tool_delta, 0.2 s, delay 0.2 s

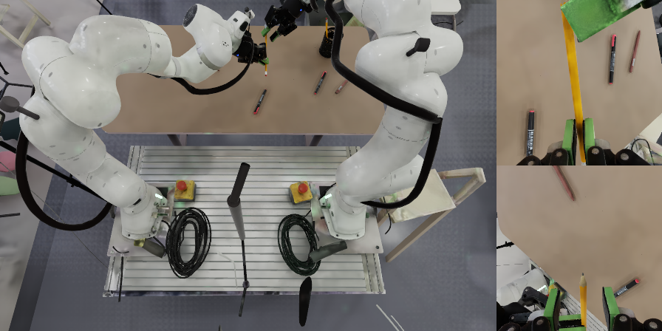R 81 756 825, -64 73 -23, 71 68 18, 40. L 64 786 730, 66 72 19, 75 -64 -18, 6. Camera 960, 0 93 36, 100 0 0

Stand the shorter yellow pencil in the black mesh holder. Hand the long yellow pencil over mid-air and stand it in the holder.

R501499513500500500501 L500500500500500500494
